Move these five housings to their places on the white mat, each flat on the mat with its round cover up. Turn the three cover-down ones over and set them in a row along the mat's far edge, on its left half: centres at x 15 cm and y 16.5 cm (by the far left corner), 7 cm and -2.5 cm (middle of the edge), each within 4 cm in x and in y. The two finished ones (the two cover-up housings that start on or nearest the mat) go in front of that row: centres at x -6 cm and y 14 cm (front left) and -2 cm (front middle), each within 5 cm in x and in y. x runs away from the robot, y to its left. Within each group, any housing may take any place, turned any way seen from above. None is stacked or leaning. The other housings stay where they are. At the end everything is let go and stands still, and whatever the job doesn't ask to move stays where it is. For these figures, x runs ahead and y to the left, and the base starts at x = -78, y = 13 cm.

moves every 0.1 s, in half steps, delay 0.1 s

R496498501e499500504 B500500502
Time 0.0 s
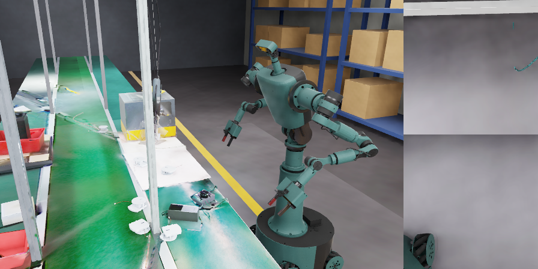C520 R543721814457589485471501596086e640653858 L588725612431570479470499595086e706662651 E500546

R481488506498502506500e490500516
R467478510495504509500e483494532
R453470514494502513500e470494545
R441458514490502516500e461488559
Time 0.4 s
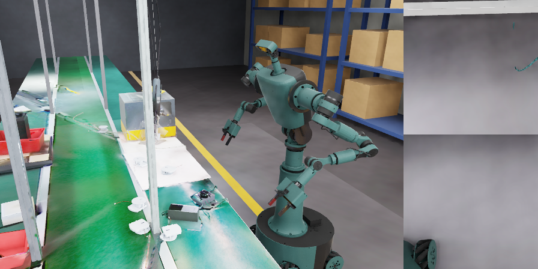C520 R539719815454587484472503596086e637652863 L588725612431570479470499595086e706662651 E500546

R432446509486504516500e450484568
R423434502483502520500e439478574
R422422495480498521500e429466579
R425412485479496518500e420458581
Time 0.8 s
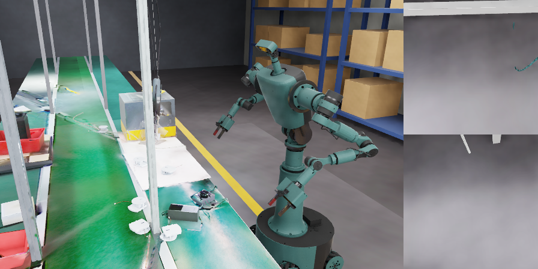C520 R525707815443578475474512596086e625647877 L588725612431570479470499595086e706662651 E500546

R429402474475494517500e411450578
R437394460472490514500e406436572
R450390447472486509500e400428566
R464388437471484505500e397416556
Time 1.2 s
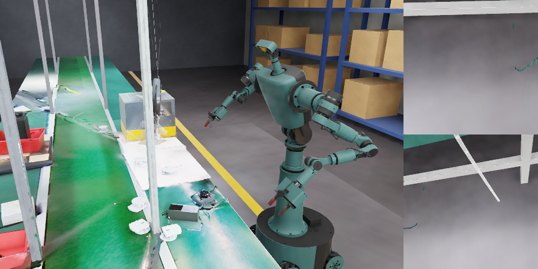C520 R511686808437564457467529590086e606635893 L588725612431570479470499595086e706662651 E500546

R482388428472482501500e397408543
R500394420472478495500e399402531
R518402415474476489500e403396518
R532410416479476487500e410394505
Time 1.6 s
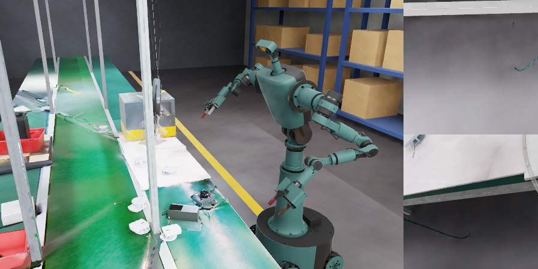C520 R509663792447554435458550576086e585615902 L588725612431570479470499595086e706662651 E500546

R546420420482474484500e416394493
R559432425486474478500e425394483
R567444432491478476500e433400473
R571454439495480477500e443408468
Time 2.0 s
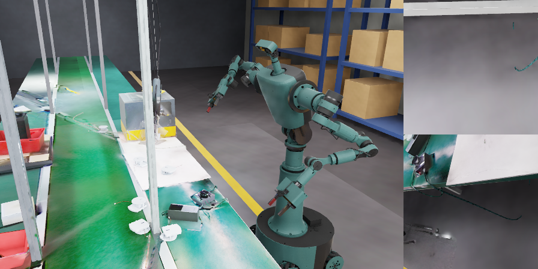C520 R519646775468550420455566560086e567592900 L588725612431570479470499595086e706662651 E500546

R570466448498480476500e453414463
R562470460500482481500e464422463
R559478469502486482500e474438466
R548484476503490486500e480452472
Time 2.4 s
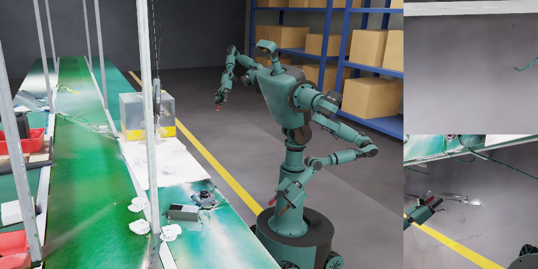C520 R534640765488553416462576553086e557575893 L588725612431570479470499595086e706662651 E500546

R533490484503492491500e484470480
R520494490502496494500e492480487
R506496496e499496497
R501496498
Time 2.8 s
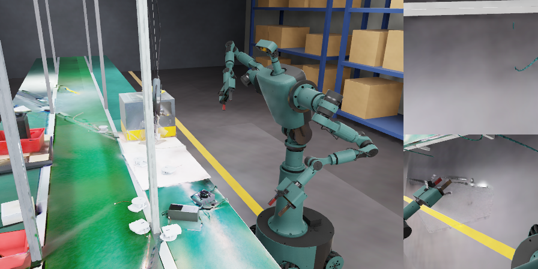C520 R541638762496555417465577553086e554569888 L588725612431570479470499595086e706662651 E500546

R501494498
R498496499
hold
R501496498
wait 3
L499500497e501500498
L496496494496506501500e502502488
L491492489487512500500e504502476
L486488480483516501500e504504463
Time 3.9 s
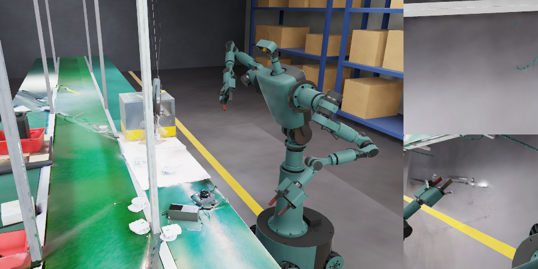C520 R541638762496555417465577553086e554569888 L588725611431570479472502596086e706662649 E500546

L479484474478520503500e503504453
L474478470472524503500e503504440
L469472466467530504500e501502429
L462466464463536504500e496502418
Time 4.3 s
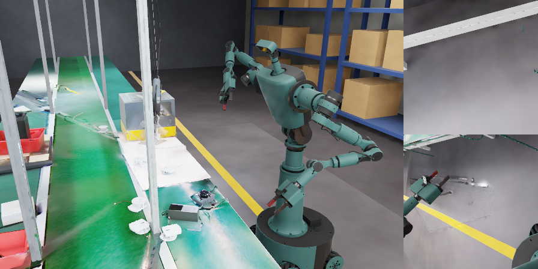C520 R541638762496555417465577553086e554569888 L583720605426564478488520597086e707663638 E500546

L456458462456538504500e490498410
L450452462452540505500e487494401
L444444466449544506500e481490394
L438436471445548507500e474482390
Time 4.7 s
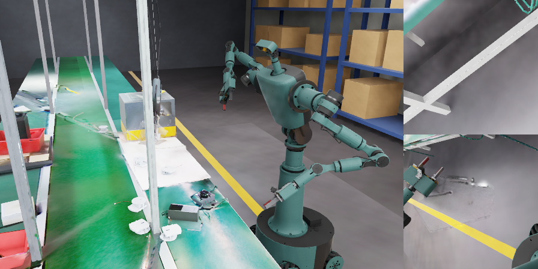C520 R541638762496555417465577553086e554569888 L574712598419556481511547587086e705662621 E500546

L433430473440550509500e465474385
L430422481437550511500e457466382
L429416491433552511500e448456383
L427412499430554512500e440446385
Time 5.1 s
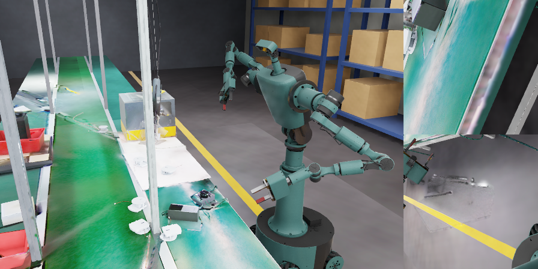C520 R541638761496555417465577553086e554569888 L558695593409542492535584542086e696655593 E500546

L427410509428556514500e431436390
L430406521425558515500e425426397
L433406530423558514500e418414405
L439408543423558516500e412406416
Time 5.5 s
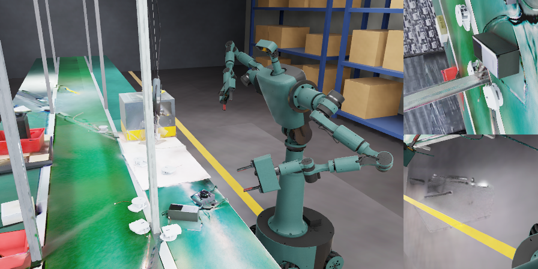C520 R541638761496555417465577553086e554569888 L543675596406533512529592475086e682641571 E500546

L446412554422558518500e410396429
L452418560418560519500e407390443
L459424566418560519500e407382458
L468430569420560519500e409378476
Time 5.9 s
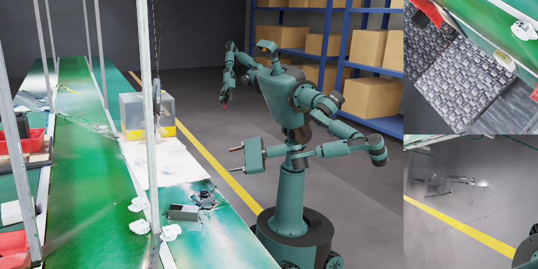C520 R541638761497555417465577553086e554569888 L532657608412534533493560420086e662618556 E500546

L476436572419560521500e412374491
L481446574424558519500e413374509
L491464575425558515500e415374522
L495470570423558514500e420376536
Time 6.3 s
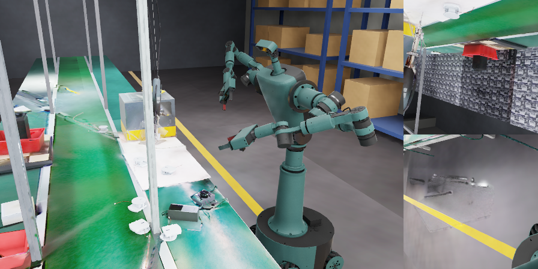C520 R541638761497555417465577553086e554569888 L528644624425547546448502414086e643591555 E500545

L500474568425558515500e426382549
L505482561427558516500e435386560
L509488556430554512500e442394571
L511492548433550511500e448404578
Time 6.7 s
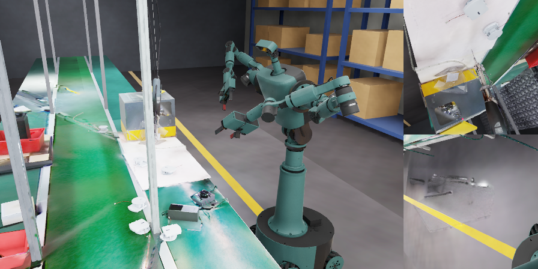C520 R541638761496555417465577553086e554569888 L528640637439566544421456457086e628566566 E500545

L511500542434550509500e455412584
L511502535437548506500e459422590
L513504530441546505500e468432588
L513506525446542505500e472442588
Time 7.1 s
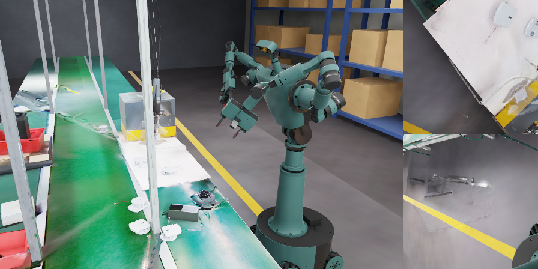C520 R541638761496555417465577553086e554569888 L531640646448581529419443514086e618548583 E500546

L512506521450538504500e478450585
L511506516453536501500e481460580
L509506511458530500500e485468575
L508508509464526500500e487474570
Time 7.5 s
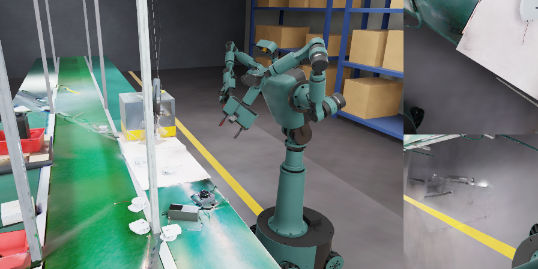C520 R541638761496555417465577553086e554569888 L534641650453587511430455555086e614538601 E500546

L508506507468524500500e490480560
L506504506473520499500e493486551
L503504503479516499500e495490540
L503504503485510499500e497494528
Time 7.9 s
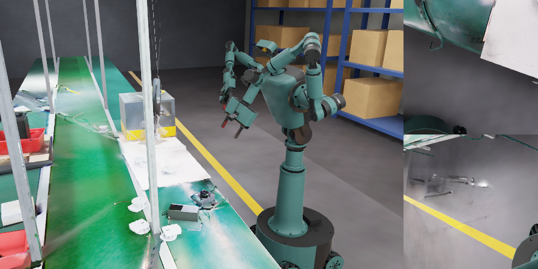C520 R541638761496555417465577553086e554569888 L535643651454589500440469574086e612534612 E500546

L501500503492504499500e499496516
Le500498506
hold
hold
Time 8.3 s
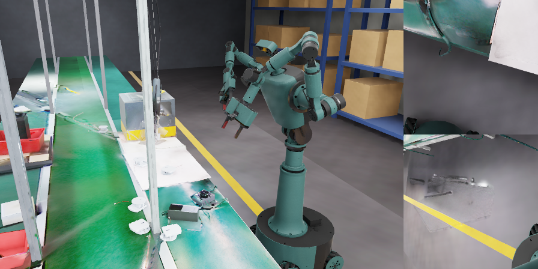C520 R541638761496555417465577553086e554569888 L535643652454589496444474579086e611533616 E500546

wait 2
B504503499
B508506498
B512508497
B515510497
B515511497
B515511496
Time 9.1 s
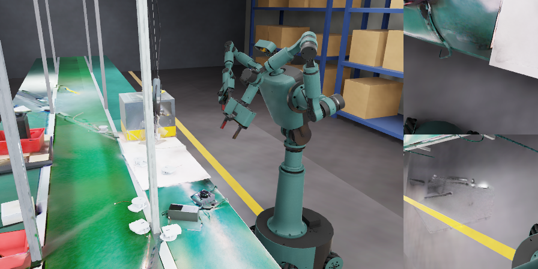C520 R539638759496555417465577553086e552569886 L533643649454589496444474579086e609533614 E500546

B515511496
B516510496
B516510496
B516510496
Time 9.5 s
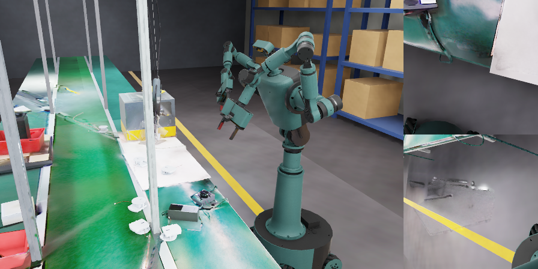C520 R536638756496555417465577553086e550569883 L529643646454589496445474579086e605533610 E500546

B515511496
B515511496
B515511496
B516511496
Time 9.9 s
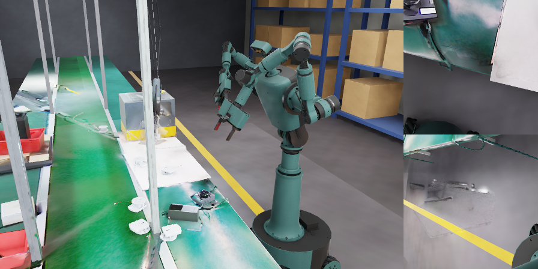C520 R533638753495555417466577553086e548569880 L525643643454589497445474580086e601533606 E500546

B516511496
B516511496
B515510496
B515510496
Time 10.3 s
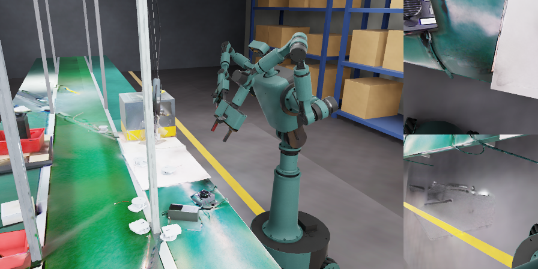C520 R530638750494555417466577554086e546569876 L521643640454589497446474580086e596533603 E500546

B515510496
B515511496
B516511496
B516511496
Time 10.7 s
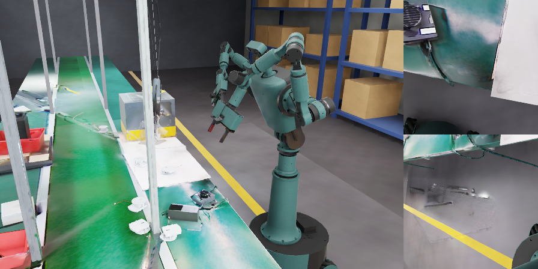C520 R527638747494555417466577554086e544569873 L518643637454589497446474581086e592533599 E500546

B516511496
B515510496
B515510496
B515510496
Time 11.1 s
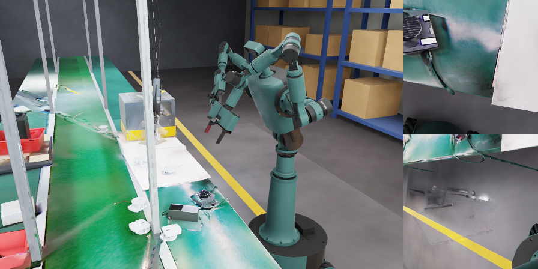C520 R524638744493555417467577554086e542569870 L514643634454589498447474581086e588533596 E500546

B515511496
B516511496
B516511496
B516511496
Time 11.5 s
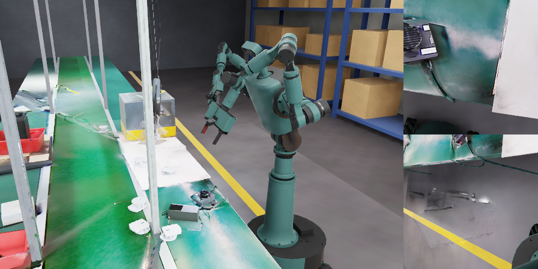C520 R521638741492555417467577554086e540569867 L510643632454589498448474581086e584533592 E500546

B515511496
B515511496
B515510496
B515510496
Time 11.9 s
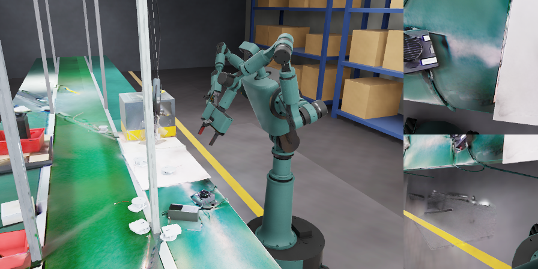C520 R517638738492555417468577555086e538569864 L506643629454589498448474582086e579533589 E500546

B516510496
B516511496
B516511496
B515511496
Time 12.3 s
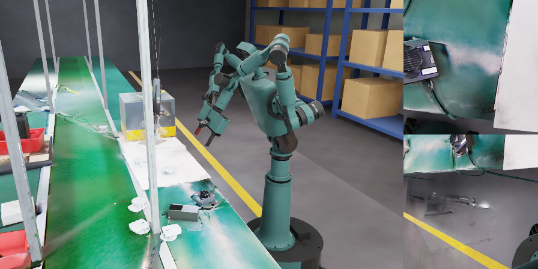C520 R514638735491555417468577555086e536569861 L502643626454589499449474582086e575533586 E500546

B515511496
B515510496
B515510496
B516510496
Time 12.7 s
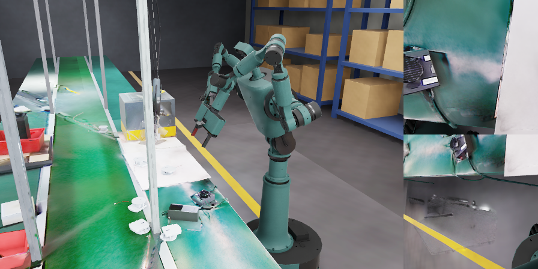C520 R511638732490555417469577555086e534569858 L498643623454589499450474583086e571533582 E500546

B516511495
B516511496
B515511496
B515511496
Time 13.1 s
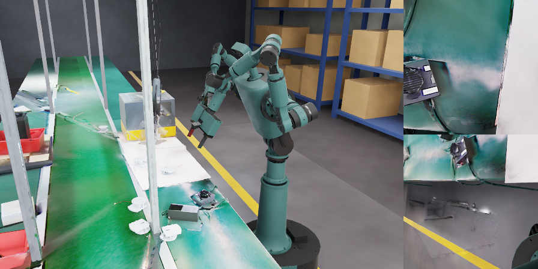C520 R508638730490555417469577555086e532569855 L494643621454589499450474583086e567533579 E500546

B515511496
B515510496
B515510496
B515510496
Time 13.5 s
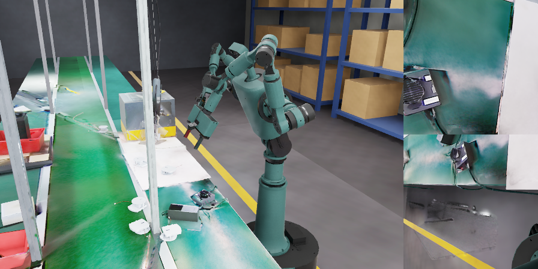C520 R505638727489555417470577556086e529569852 L489643618454589500451474583086e562533576 E500546

B515511496
B516511496
B516511496
B516511496
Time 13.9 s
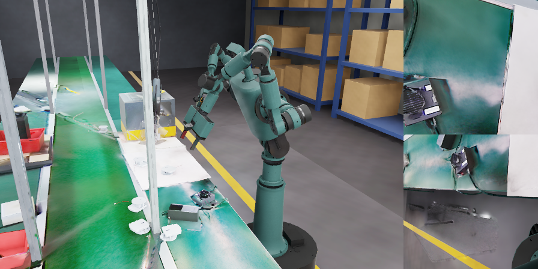C520 R502638724488555417470577556086e527569849 L486643616454589500452474584086e558533573 E500546

B515511496
B515511496
B515510496
B515510496
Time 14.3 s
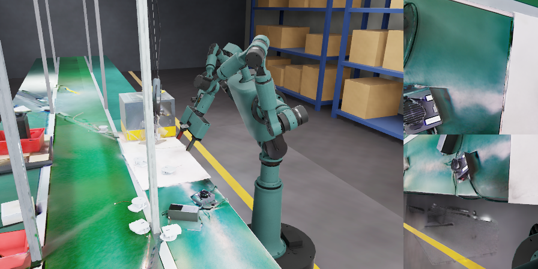C520 R498638721488555418470577556086e525569846 L481643613454589501452474584086e553533569 E500546

B516510496
B516511496
B516511495
B515511496
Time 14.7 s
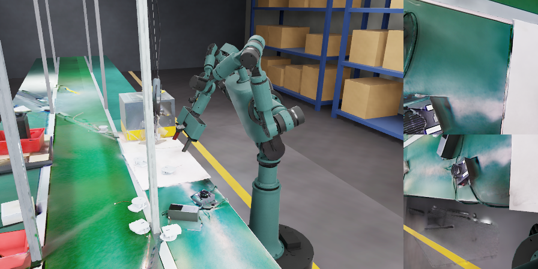C520 R495638719487555418471577556086e522569843 L477643610454589501453474585086e548533566 E500546

B515511496
B515511496
B515510496
B516510496
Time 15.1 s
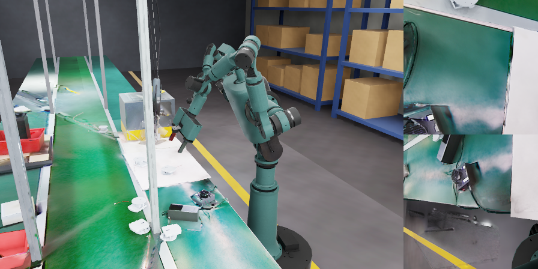C520 R492638716486555418471577557086e520569840 L473643608454589501454474585086e544533563 E500546

B515510496
B515511496
B515511496
B516511496
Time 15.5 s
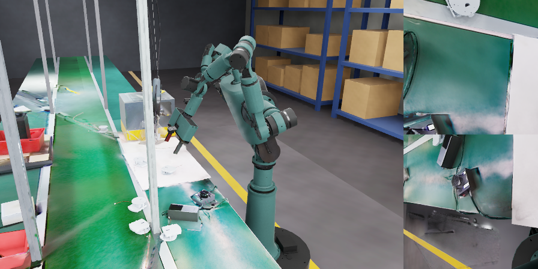C520 R489638714486555418472577557086e518569838 L469643606454589502454474585086e540533561 E500546

B516511496
B516511496
B515511496
B515511496
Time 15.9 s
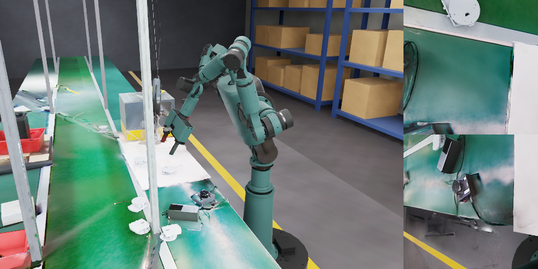C520 R485638711485555418472577557086e515569834 L464643603454589502455474586086e535533557 E500546

B515510496
B515510496
B515510496
B515511496
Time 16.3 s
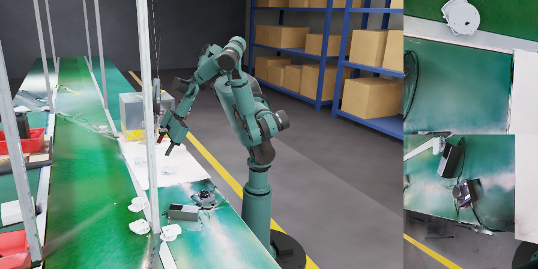C520 R482638708484555418473577557086e513569832 L460643600454589502456474586086e530533554 E500546

B516511496
B516511496
B516511496
B515511496
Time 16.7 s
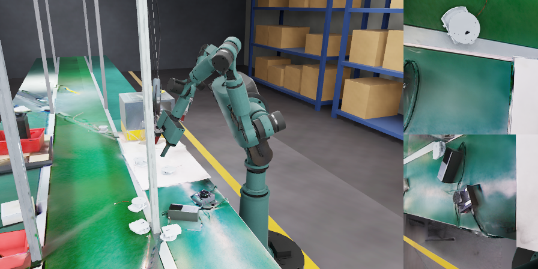C520 R478638705484555418473577558086e511569829 L456643598454589503456474586086e526533551 E500546

B515511495
B515510496
B515510496
B515510496
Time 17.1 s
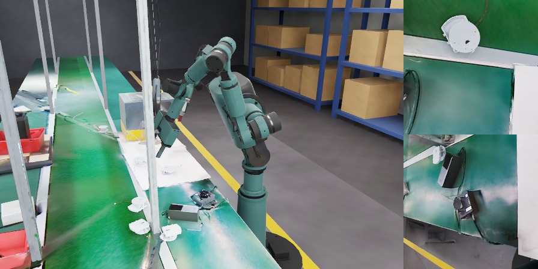C520 R475638703483555418474577558086e509569826 L452643596454589503457474587086e521533548 E500546

B511508497
B507505498
hold
hold
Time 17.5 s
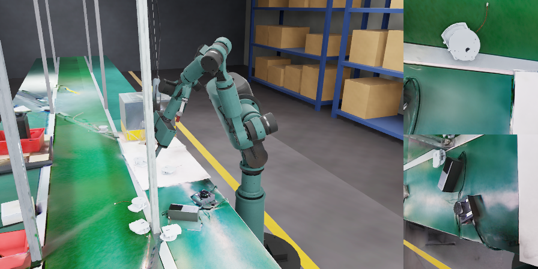C520 R472638701483555418474577558086e506569824 L449643594454589503458474587086e518533546 E500546

hold
hold
E528587
E528587
E510540
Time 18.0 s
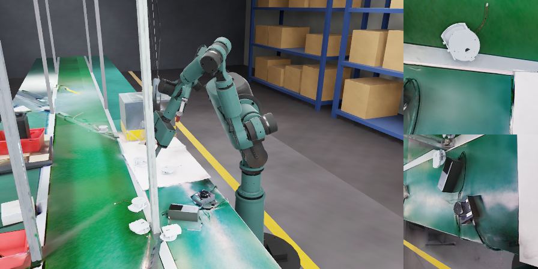C520 R472638701483555418474577558086e506569824 L448643594454589503458474587086e517533546 E504556

E501507
hold
hold
L494512500e489504510
L479546503495502495500e462514536
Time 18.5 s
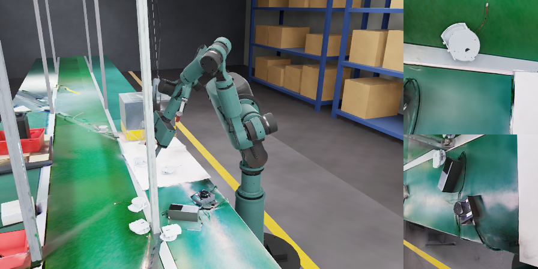C520 R472638701483555418474577558086e506569824 L448643594454589503458475587086e516534548 E506563

L464590505489504487500e429534571
L455624507483504485500e408556596
L454644511481508487500e404576612
L463650515480514489500e416590613
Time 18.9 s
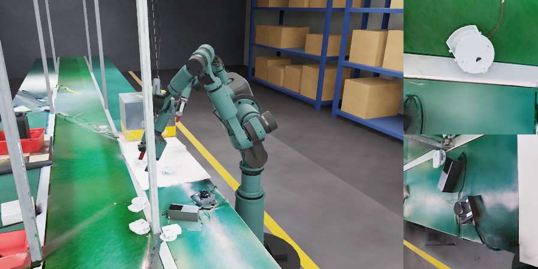C520 R472638701483555418474577558086e506569824 L439663595460592496459487590086e502542562 E506563

L472640520484516492500e433594603
L482612520487516495500e455582581
L492570515492510498500e477552550
L502528509e491522520
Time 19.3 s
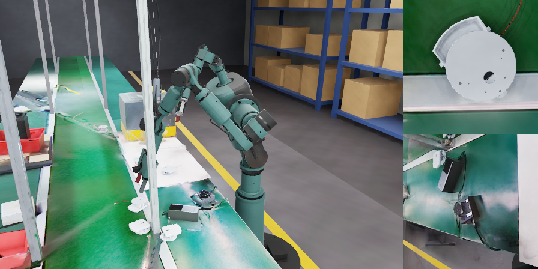C520 R472638701483555418474577558086e506569824 L433689599464593490469499595086e489559581 E506563

L501506502
hold
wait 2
L500512502
L499524504
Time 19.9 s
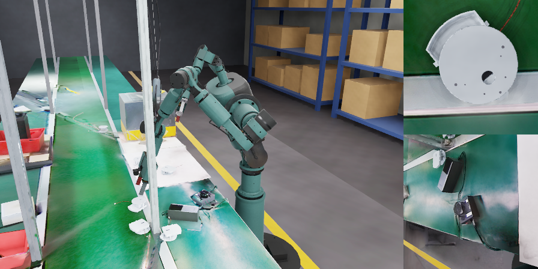C520 R472638701483555418474577558086e507569824 L433692599464593489470499595086e488561584 E506563

L499528504
L499528504
L501528504
L501530504
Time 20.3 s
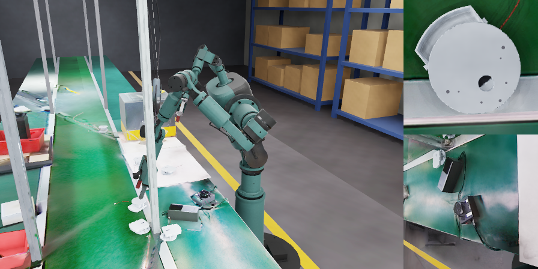C520 R472638701483555418474577558086e507569824 L432697600464593489470499595086e487565587 E506563

L501528504
L501524504
L496524499
L492526498
